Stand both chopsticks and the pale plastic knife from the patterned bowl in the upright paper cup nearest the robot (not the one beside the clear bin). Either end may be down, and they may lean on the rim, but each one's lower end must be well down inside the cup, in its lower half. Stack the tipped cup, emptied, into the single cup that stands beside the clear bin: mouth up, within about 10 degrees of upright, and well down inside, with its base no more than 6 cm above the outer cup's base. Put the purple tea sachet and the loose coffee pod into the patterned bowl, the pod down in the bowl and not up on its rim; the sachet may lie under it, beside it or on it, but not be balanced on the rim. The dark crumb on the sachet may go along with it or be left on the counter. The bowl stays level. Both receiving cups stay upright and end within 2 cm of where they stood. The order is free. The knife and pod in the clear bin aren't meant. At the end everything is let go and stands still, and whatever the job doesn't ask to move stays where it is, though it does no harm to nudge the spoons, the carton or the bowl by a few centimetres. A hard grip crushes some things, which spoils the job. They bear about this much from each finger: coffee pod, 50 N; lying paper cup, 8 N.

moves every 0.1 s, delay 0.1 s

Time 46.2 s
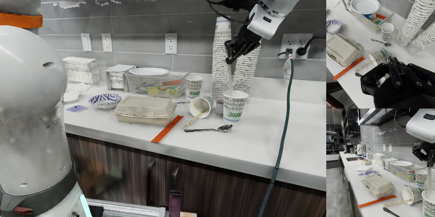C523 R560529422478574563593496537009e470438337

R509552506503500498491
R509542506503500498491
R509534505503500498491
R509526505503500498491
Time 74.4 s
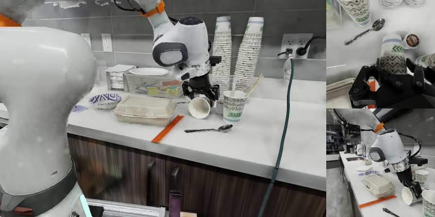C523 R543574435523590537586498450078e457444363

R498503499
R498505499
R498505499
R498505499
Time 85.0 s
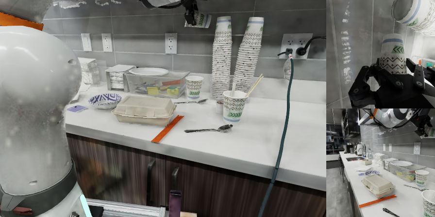C523 R542487505541556572485582444078e466443358

R491502495502504504500
R487511491502507507500
R481523485502512511500
R477531479502515513500
R477531476504518514500
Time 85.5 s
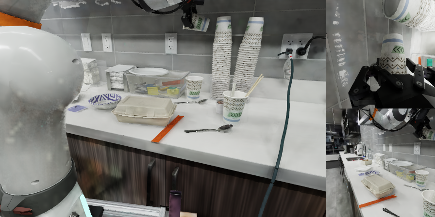C523 R540492504542558570474581448078e464443358

R479528475506520515500
R484522475509521514500
R488518476512522514500
R492514478513523513500
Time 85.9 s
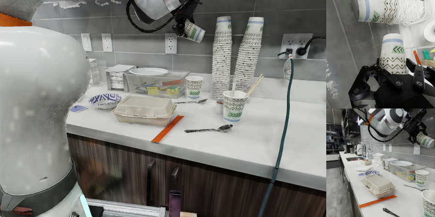C523 R535502499547560564453579460078e460442357

R494513480514523512500
R495510482515523511500
R496509483516523511500
R497508484517524511500
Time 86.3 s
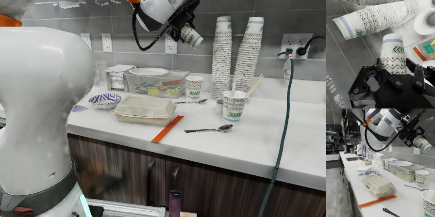C523 R533508494555557561436576488078e456441357

R500508483517526511500
R501508483517527511500
R501507484517528510500
R502507484518528510500
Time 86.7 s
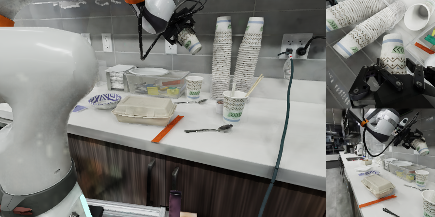C523 R533512490562555556428568514078e454440357

R502508484518528510500
R504508485519528509500
R505509485519528508500
R506510486519527508500
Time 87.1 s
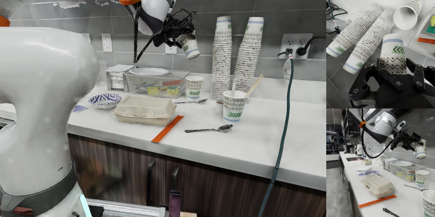C523 R533516486571553546430550550078e451440358

R507511488519527507500
R509512490520527506500
R510514491520527506500
R510515493521527505500
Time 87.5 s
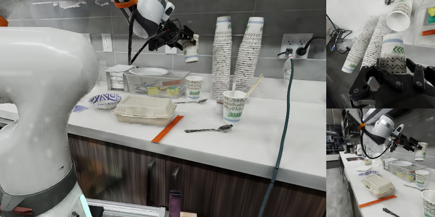C523 R534520483576552538441534573078e449441359

R511515495521527505500
R512513497520526504500
R512511499519525503500
R511508501515521501500
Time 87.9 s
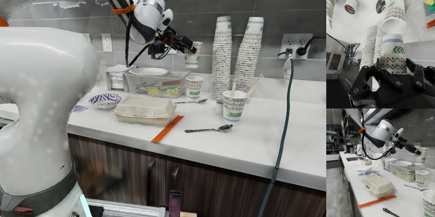C523 R536526480581552528461512591078e448443363

R509505502512517500500
R507501503507511499500
R505497503504507498500
R504495503502504498500
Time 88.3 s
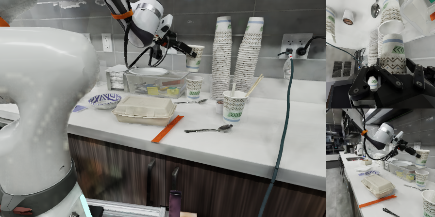C523 R538529480583551522474500597078e446446367

R504494502501503498500
R503495502500503498500
R503495502
R502497502
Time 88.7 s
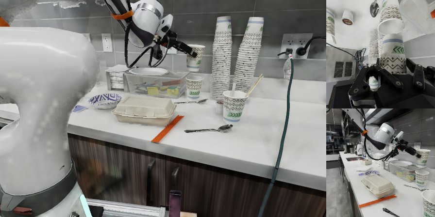C523 R539528480584550521476499597078e446446367

R501498502
hold
hold
hold
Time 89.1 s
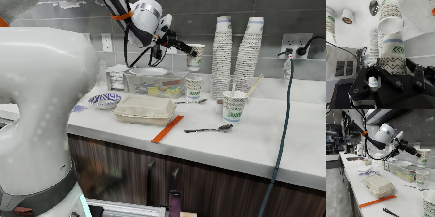C523 R539528481585549520478500597078e445447368

hold
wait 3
R501506499499497499500
R502513500499496498500
R504519500498494497500
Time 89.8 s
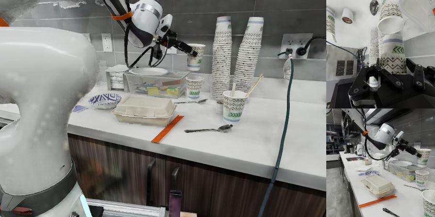C523 R539528481585549519478500597078e445447369

R505523500499492496500
R504527500499493497500
R503530500500493498500
R501534501501495499500
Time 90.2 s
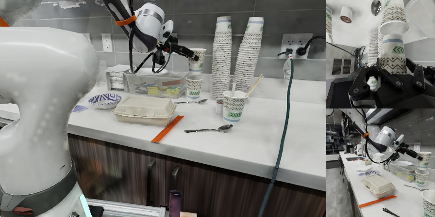C523 R541534481586546522473504596078e445449372

R500537501501496499500
R499538501501497500500
R499538501
R500533501
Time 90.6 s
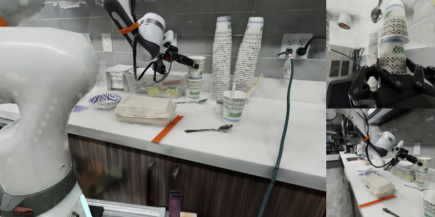C523 R541545480586545523471505596078e443453376

R501527502502498501500
R501522503502497501500
R501519504502497500500
R502513504502497500500
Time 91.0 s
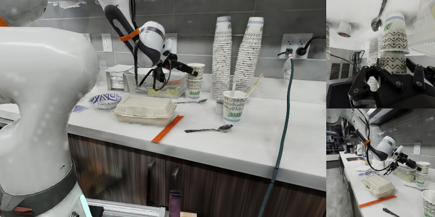C523 R541551480586545523472505596078e442456380

R502509504502497501500
R501506504502497501511
R501504503501497501511
R501503503501497501508
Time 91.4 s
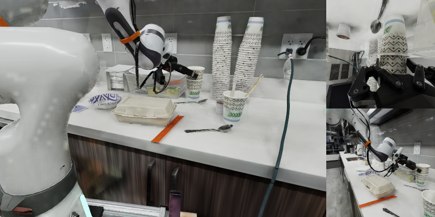C523 R541553480586545523472505596089e442457381

R501504503501497501500
R501504502
R502503501
R501502500
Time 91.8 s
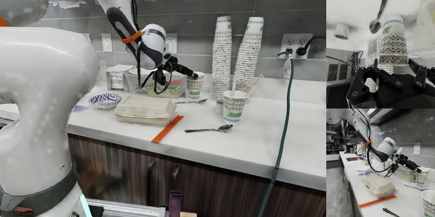C523 R541553481585545526469504595089e443457381

hold
hold
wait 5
R488495497
R478489494
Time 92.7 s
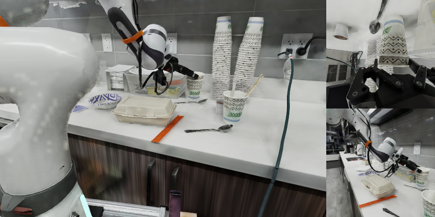C523 R541554481585546526469503595089e443457381

R459482488500502501494
R443475480500503503494
R427479472501507509495
R416487465501511515500
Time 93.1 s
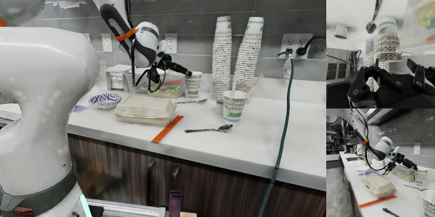C523 R531550482585545528468502595082e440454377

R412497461499513520500
R411503460498514522500
R413505461497514524500
R414506462497514524500
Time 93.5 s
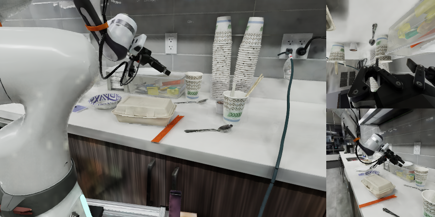C523 R506548478579557520480493598082e436446367

R415507462497514525500
R415507463498514525500
R415507463498514525500
R415507464498514525500
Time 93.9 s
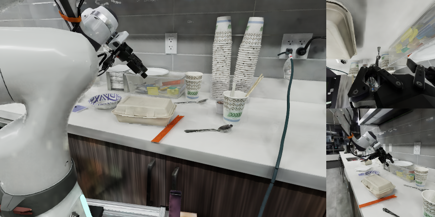C523 R480551473566574512496487599082e435443361

R414506464498514525500
R413506465498515525500
R413506465499515524500
R413506465499515524500
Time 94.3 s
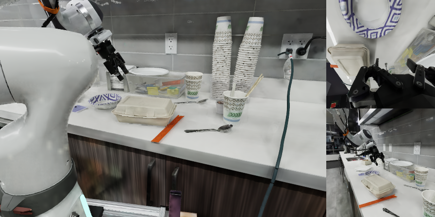C523 R455553468548588506512487598082e434441357

R413508465499515524500
R414509465498515524500
R416517466499514523500
R418524468499514523500
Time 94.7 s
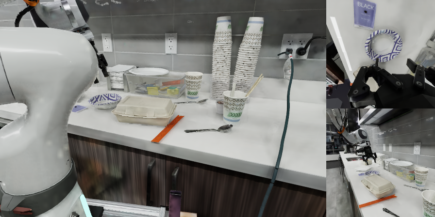C523 R429556462528596502529489595082e432440355

R426533470500513521500
R433539473499512519500
R449536478499510515500
R461531482499508512500
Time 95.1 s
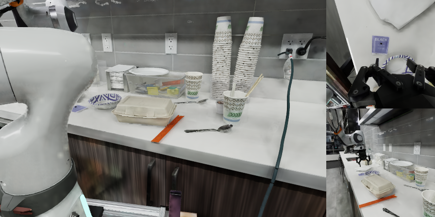C523 R407564457508600502541495591082e430440355

R477520487499505508500
R487511489498504505500
R492504491498503504500
R493501491498502503500
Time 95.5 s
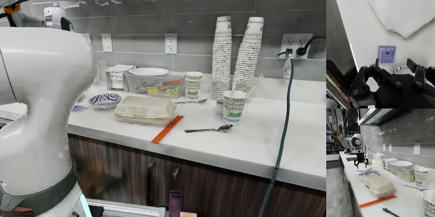C523 R401570455503600502545497589082e428442357

R494501491498502503500
R494501491498502503500e505498498
R495501492
R497500493
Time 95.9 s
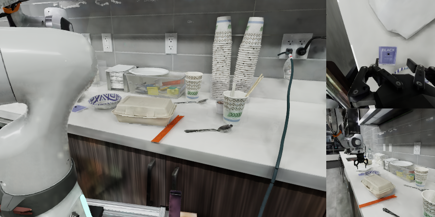C523 R399571454501600501546499589082e428442357

R500499495
R501497497
R501497497
R501497498
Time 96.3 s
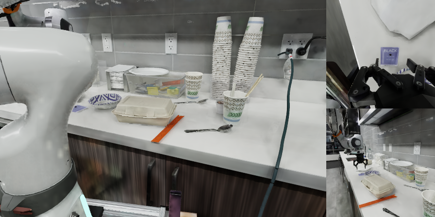C523 R399571453500600500547500588082e428442357

R501497498
R501499499
R500500499
hold
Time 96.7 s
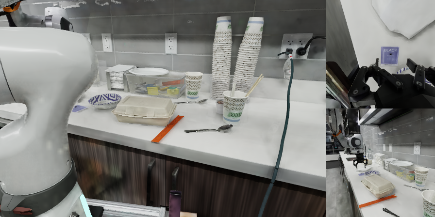C523 R399570453500600500547500588082e429441356

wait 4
R503509500
R506517499
R506528500
R505537502
R502537505
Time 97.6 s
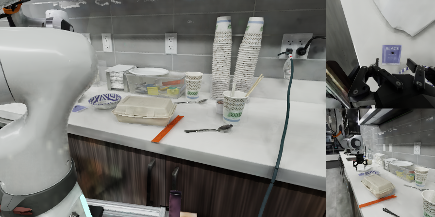C523 R401574451500600499547501588082e429442357

R499534506
R498528507
R498523508502498501500
R498517508502498501500
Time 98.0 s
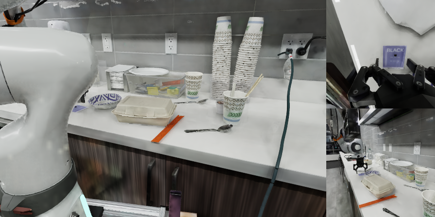C523 R401582450501600498548501588082e426444361

R498513508502498501500
R498509508502498501500
R498507508502498501500
R498505508502498501500
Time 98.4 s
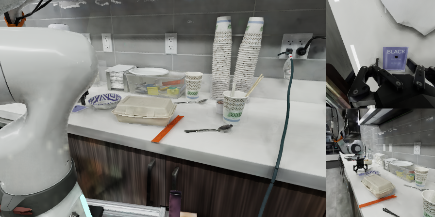C523 R401585450501600499548501588082e426445362

R498505507502498501500
R498505507502498501500
R499505506
R499505504
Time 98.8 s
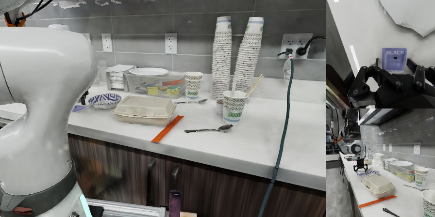C523 R401585451501600500547500588082e425445363

R499503503
R499501503
R499499502
R500499502
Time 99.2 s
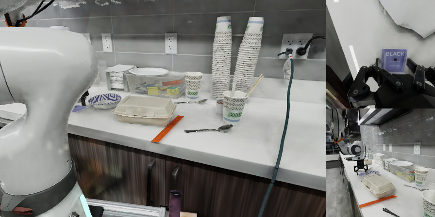C523 R401586452500600501546499589082e425446363

hold
hold
hold
hold
R500500499499500500460
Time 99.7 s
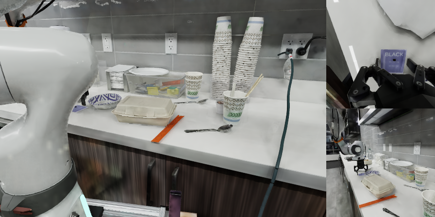C523 R401586453500600501546499589082e425446364

R500500499499500500460
R500499499500500500460
R502500496499500500460
R502501495499500500460
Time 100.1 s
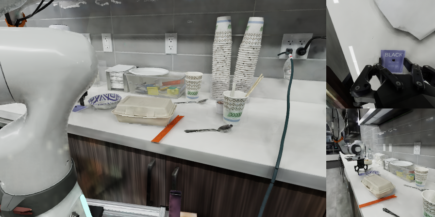C523 R400585453500600501546499589067e425446363

R502501495499500500460
R502501495499500500460
R502501495
R502501495
R502501495
R502501495
R502501495
R502501495
R502501495
R502501495
R502501495
R502501495
R502501495
R502501495
R503490495
R504479496
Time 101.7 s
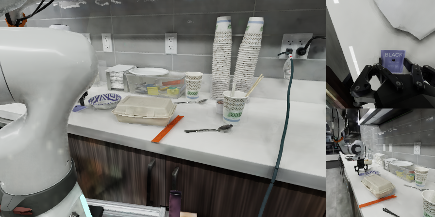C523 R400585453500600501547499589067e425446363

R509460497
R513443501
R532440508
R551443513
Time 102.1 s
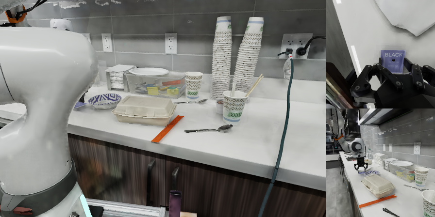C523 R402578452499600499547502588067e428443360

R568462518
R577479520
R567502518501499497490
R553519515
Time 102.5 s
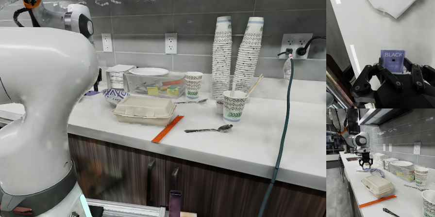C523 R421568457498600500547501588067e435440356

R529526512
R511529511
R501525511
R498520511
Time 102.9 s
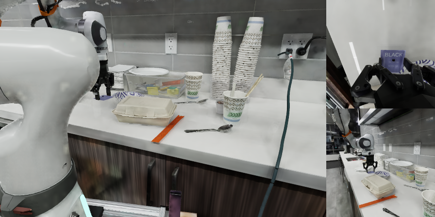C523 R432576457500600498546502589067e436442360

R497511511503500500490
R497504511503500500490
R497499511503500500514
R497497512503500500510
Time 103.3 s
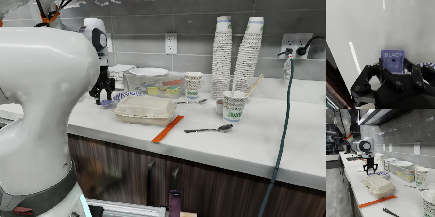C523 R432579457500600497546502589067e435444363

R497496512504500500510
R497496512504500500505
R497497509
R497498506
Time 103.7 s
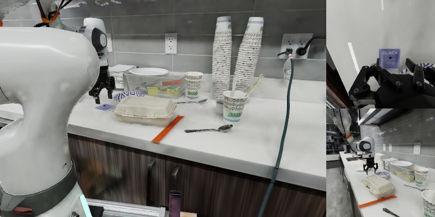C523 R432579459500600500546500589077e435444363

R498499504
R499500502
hold
hold
